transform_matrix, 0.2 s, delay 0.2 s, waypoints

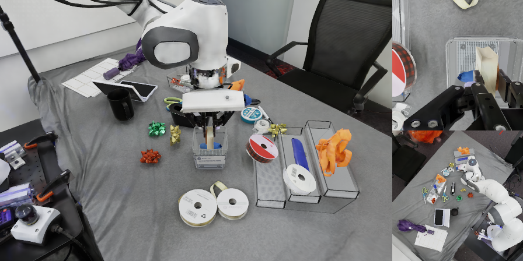R 580 -299 131, 0 0 -100, -81 59 0, 22. Camera 274 -721 606, 39 63 -67, 82 -57 -5
matrix: -0.589 -0.808 0.002 0.580 -0.808 0.589 0.001 -0.299 -0.002 0.000 -1.000 0.131; gripper: 0.022

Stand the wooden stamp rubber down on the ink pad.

matrix: -0.589 -0.808 -0.007 0.581 -0.808 0.589 0.004 -0.236 0.001 0.008 -1.000 0.197; gripper: 0.000
